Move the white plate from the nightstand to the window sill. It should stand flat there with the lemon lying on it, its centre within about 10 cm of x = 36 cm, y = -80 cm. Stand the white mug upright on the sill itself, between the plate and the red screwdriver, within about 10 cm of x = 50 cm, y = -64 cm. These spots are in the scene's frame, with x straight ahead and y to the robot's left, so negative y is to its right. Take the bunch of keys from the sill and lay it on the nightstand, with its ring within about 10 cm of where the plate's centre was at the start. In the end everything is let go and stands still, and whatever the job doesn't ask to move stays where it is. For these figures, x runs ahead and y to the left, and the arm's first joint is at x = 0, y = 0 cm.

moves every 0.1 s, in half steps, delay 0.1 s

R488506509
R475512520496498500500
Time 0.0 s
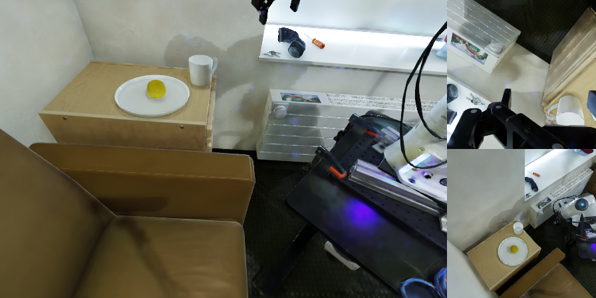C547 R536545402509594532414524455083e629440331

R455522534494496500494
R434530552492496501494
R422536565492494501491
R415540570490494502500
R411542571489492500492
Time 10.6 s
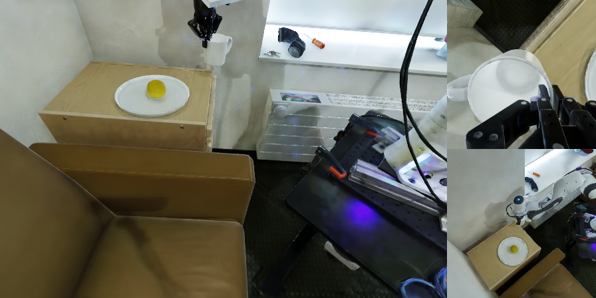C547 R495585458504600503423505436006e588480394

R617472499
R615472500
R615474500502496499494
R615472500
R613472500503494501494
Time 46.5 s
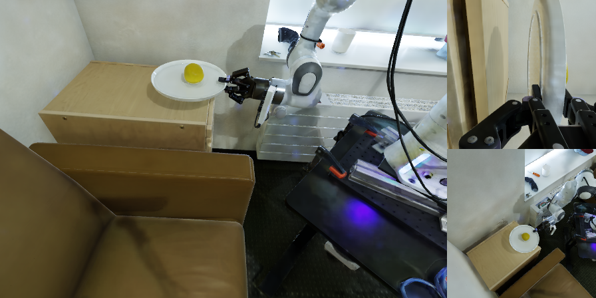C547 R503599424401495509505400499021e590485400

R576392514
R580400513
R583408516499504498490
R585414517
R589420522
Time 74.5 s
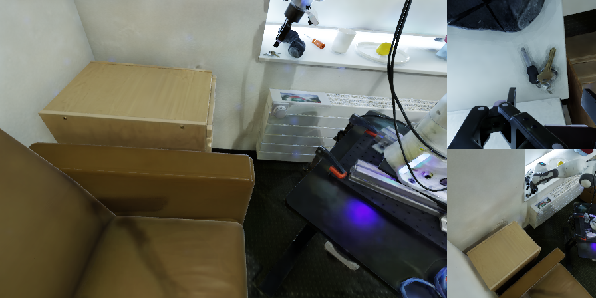C547 R569602514471595509474501403074e608481407

R508496493
R504496492
R499496492
R498494490
R499494492
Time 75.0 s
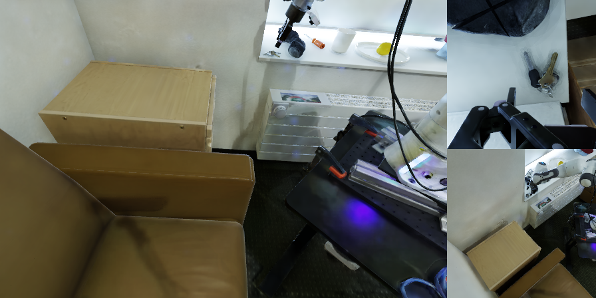C547 R570602514471595508475501403074e609481408

R500494494
R502496495
R502498495
R502500495
R502502495
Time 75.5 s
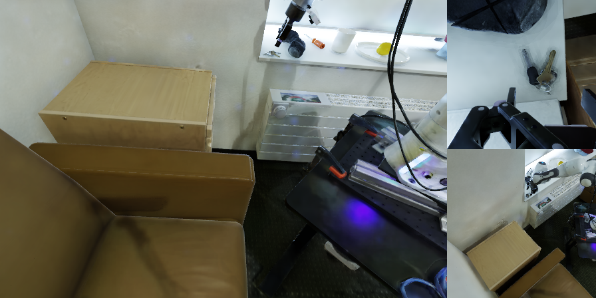C547 R569601513470595508476500403074e609480407

R503502497
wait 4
R498512505
R494526507
R489540511
R486548514500498500500
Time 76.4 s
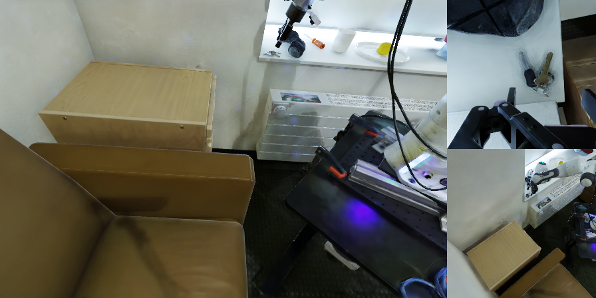C547 R570603512471595506476499403074e609481408

R483548517
R482546522
R483540528
R483538530
R483532530507500502500
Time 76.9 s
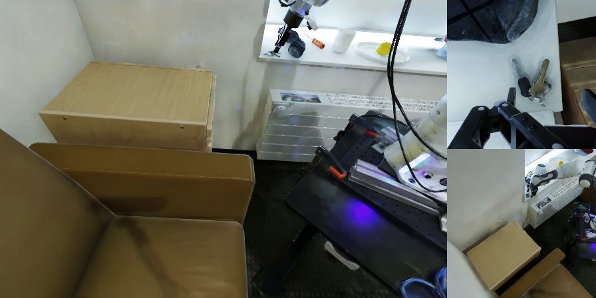C547 R569608511471596504476497403074e608483409

R483532530507500502500
R483532530507500502500
R483532530505500502500
R485530529
R487524528505500502500
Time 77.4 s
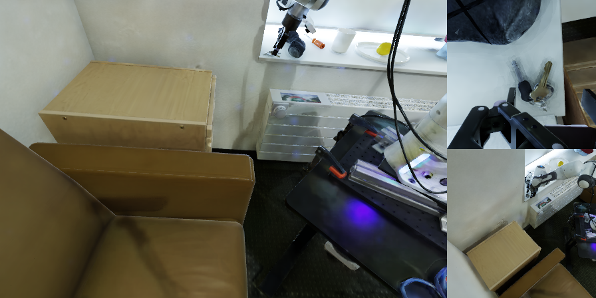C547 R568611511471596505476498403074e608485410

R487520528505500502500
R489516528505500502500
R488516526505500502500
R488516526505500502500
R491516522
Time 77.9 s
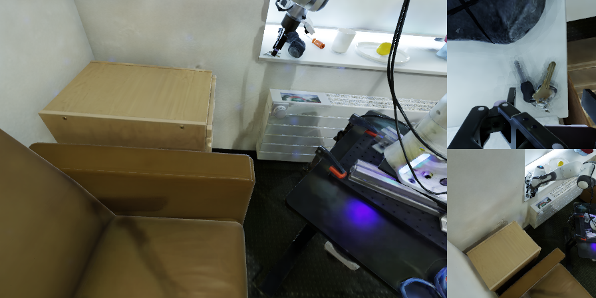C547 R567612512471596505477498403074e608487411

R493512515
R495506510
R498500505
R498496501
R499494498
